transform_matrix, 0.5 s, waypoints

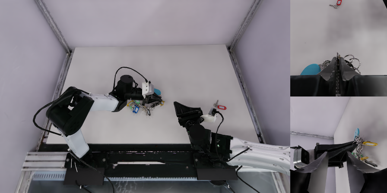R 201 -131 201, 99 11 -10, -5 -33 -94, 26. L 281 -49 133, 1 -99 -16, -99 1 -13, 2. Camera -115 -1 853, 49 3 -87, 0 -100 -3
right matrix: 0.138 -0.055 0.989 0.201 -0.938 -0.329 0.112 -0.131 0.319 -0.943 -0.097 0.201; gripper: 0.026
left matrix: -0.125 -0.992 0.014 0.281 -0.161 0.006 -0.987 -0.049 0.979 -0.126 -0.161 0.133; gripper: 0.002

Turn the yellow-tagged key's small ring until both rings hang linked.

right matrix: 0.256 0.012 0.967 0.191 -0.715 -0.670 0.198 -0.161 0.650 -0.742 -0.164 0.221
left matrix: -0.004 -1.000 0.012 0.286 -0.339 -0.010 -0.941 -0.059 0.941 -0.008 -0.339 0.078; gripper: 0.000
